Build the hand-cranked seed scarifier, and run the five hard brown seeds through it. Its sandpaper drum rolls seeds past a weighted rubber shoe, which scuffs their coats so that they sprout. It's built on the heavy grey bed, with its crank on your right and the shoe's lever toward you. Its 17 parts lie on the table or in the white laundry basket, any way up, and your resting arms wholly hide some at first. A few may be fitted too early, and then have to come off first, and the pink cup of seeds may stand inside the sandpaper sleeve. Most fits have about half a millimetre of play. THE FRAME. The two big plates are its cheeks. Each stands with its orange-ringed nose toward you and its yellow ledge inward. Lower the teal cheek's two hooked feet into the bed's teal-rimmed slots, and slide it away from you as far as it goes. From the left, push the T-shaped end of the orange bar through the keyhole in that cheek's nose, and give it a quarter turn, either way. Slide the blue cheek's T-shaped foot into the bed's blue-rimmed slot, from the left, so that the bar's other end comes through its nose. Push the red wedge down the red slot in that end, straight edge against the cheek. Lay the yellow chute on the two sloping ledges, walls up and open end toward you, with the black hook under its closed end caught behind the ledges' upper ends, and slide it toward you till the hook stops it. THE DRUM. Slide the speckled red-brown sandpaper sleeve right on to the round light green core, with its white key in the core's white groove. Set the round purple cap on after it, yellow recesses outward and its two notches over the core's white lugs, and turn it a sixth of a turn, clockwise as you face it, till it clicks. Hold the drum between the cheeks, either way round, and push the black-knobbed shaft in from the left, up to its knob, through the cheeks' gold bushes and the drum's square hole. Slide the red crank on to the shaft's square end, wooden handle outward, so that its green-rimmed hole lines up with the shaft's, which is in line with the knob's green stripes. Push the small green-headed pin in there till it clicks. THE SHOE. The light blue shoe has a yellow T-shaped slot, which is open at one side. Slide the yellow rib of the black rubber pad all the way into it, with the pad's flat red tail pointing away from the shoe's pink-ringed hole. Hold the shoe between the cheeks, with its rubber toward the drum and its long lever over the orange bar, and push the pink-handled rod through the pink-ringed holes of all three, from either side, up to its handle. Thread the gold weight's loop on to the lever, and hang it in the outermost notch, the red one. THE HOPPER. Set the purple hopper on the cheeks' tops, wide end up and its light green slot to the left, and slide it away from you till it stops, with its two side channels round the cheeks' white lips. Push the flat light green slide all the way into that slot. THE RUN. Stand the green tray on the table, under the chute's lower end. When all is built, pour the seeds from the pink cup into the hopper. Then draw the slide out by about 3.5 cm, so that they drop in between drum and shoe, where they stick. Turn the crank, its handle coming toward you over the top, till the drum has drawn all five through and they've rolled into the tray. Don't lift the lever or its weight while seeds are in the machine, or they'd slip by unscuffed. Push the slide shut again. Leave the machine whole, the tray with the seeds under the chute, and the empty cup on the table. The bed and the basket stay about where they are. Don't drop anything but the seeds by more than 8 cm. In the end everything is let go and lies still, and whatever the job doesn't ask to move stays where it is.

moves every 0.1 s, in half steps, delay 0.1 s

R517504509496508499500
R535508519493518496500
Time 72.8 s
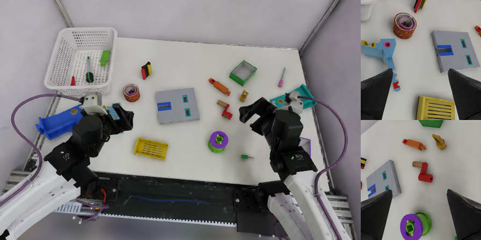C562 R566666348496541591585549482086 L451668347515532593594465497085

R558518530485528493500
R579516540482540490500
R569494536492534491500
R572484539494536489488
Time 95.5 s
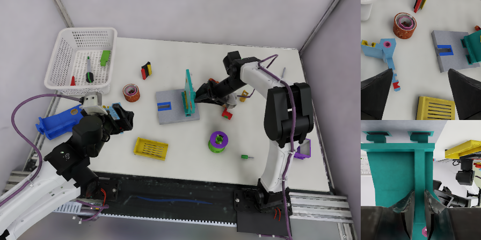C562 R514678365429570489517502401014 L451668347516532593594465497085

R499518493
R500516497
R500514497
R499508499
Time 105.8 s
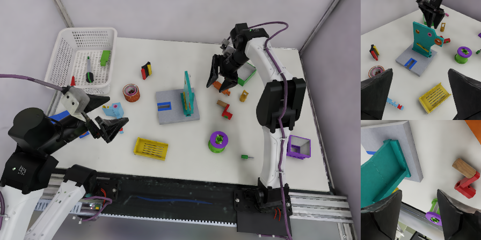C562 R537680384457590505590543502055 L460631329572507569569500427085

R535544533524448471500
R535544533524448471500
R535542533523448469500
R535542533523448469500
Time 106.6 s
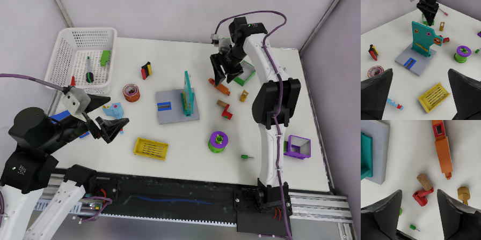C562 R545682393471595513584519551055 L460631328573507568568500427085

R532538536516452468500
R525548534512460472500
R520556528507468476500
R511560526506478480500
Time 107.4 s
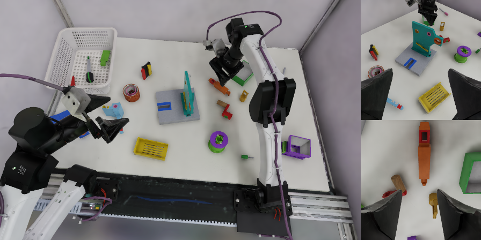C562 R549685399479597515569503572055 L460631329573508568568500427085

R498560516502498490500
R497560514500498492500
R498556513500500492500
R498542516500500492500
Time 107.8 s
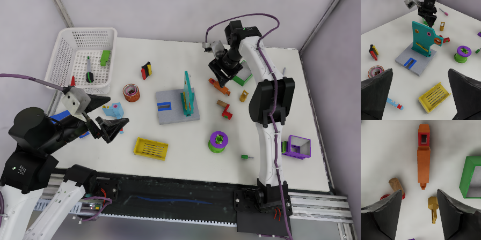C562 R549688399480597515569503573055 L460631329573508568568500427085

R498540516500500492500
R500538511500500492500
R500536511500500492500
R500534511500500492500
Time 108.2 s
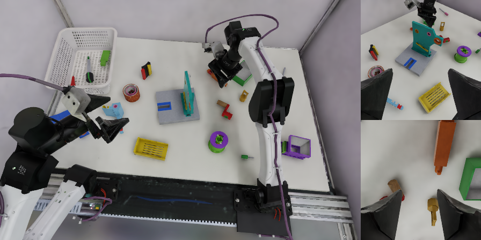C562 R549689399480597515569503573055 L460631329573508568568500427085

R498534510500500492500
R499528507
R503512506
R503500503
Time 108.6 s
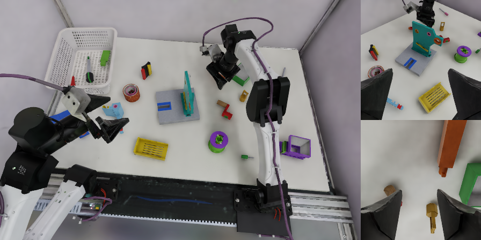C562 R549694400484598515568501573055 L460631329573508568568500427085

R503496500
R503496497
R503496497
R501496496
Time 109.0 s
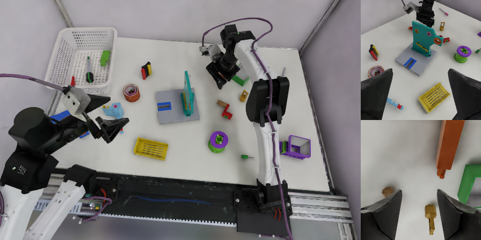C562 R549694401484598515568500573055 L460631329573508568568500427085

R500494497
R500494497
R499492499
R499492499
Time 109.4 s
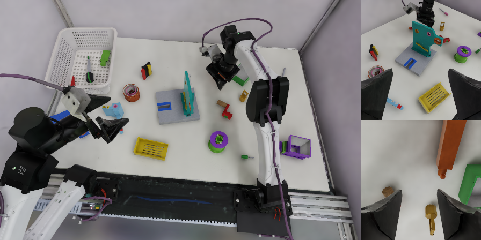C562 R549695401484598515568500573055 L460631329573508568568500427085

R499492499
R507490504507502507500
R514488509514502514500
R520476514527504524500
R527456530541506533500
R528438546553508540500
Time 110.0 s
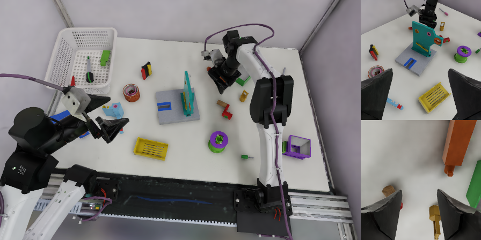C562 R552697396479597516570503571055 L460631329573508568568500427085

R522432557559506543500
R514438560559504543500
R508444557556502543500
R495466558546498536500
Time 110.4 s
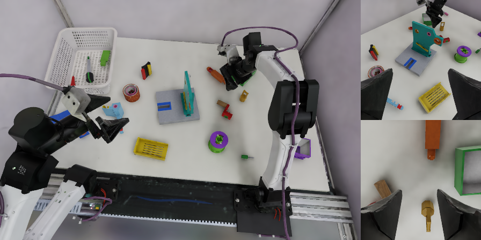C562 R558691399465586537574500568055 L460631329573508568568500427085

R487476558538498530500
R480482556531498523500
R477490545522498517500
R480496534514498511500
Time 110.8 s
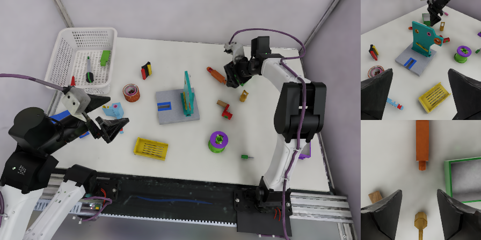C562 R557690404457577548574499568055 L460631329573507568568500427085

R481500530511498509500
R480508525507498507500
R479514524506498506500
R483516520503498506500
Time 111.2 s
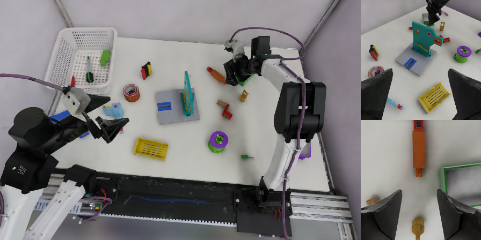C562 R556689406457574551574497567055 L460631329573507568568500427085

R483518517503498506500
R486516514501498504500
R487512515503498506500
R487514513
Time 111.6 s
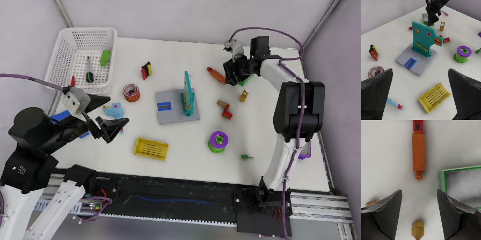C562 R556690407457574551574497567055 L460631329573507568568500427085

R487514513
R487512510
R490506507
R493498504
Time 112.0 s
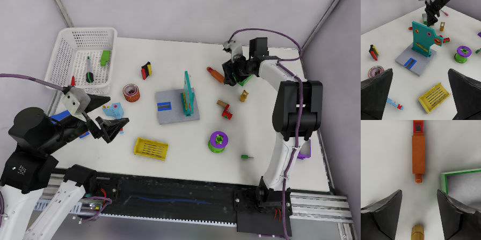C562 R555692408455573551574498567055 L460631329573507568568500427085

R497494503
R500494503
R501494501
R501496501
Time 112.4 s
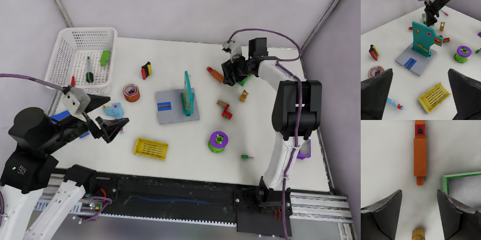C562 R554692408454573551574498568055 L460631329573507568568500427085

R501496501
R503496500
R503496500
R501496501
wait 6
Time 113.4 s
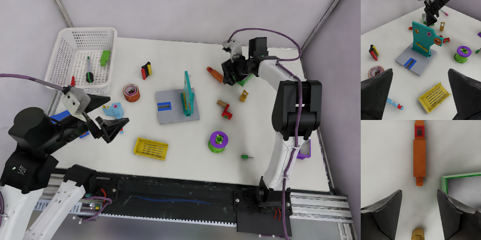C562 R554691409454572552574498568055 L460631329573507568568500427085

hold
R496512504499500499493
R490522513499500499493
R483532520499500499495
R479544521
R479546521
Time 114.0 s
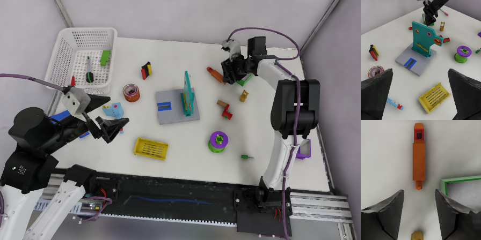C562 R553693410454572551573498568048 L460631329573507568568500427085

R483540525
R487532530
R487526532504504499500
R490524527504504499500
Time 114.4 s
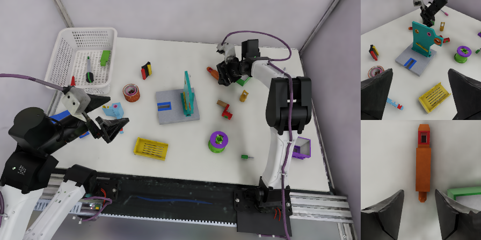C562 R549699412453573549572500569048 L460631329573507568568500427085

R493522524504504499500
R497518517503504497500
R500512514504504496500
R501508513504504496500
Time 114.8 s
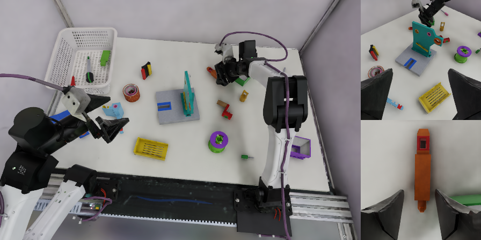C562 R548701414453573549573501569048 L460631329573507568568500427085

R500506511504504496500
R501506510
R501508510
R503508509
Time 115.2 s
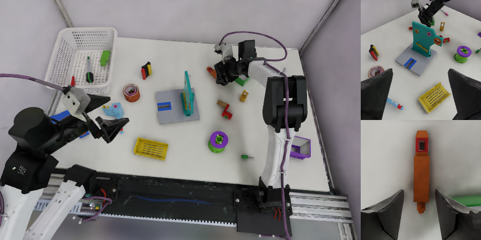C562 R548701415454573550573499568048 L460631329573507568568500427085

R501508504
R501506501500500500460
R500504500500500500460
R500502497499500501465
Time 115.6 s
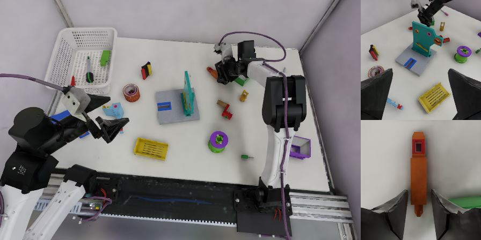C562 R548702416455573552574498568021 L460631329573507568568500427085

R500502497499500501480
R500502497499500501479
R500502497499498501479
R500488497
R500474497
R500454497
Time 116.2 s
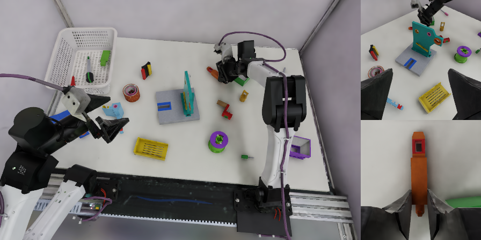C562 R548702416455573551574498567022 L460631329573507568568500427085

R499434496
R500428497
R499426496
R499436493
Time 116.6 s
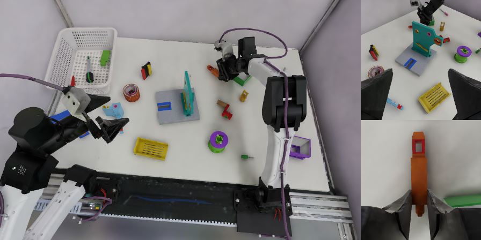C562 R548698416455574550574500567022 L460631329573507568568500427085

R499442493
R499446496
R499444499507498501490
R499444501508498500490
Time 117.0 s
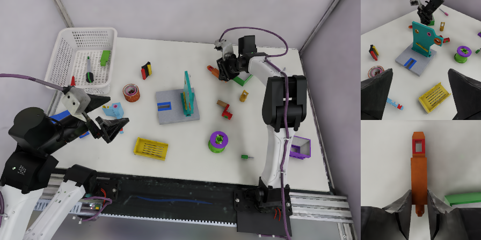C562 R548698415455575548574501567022 L460631329573507568568500427085

R499446504510498502490
R500456506510498502490
R499476504
hold
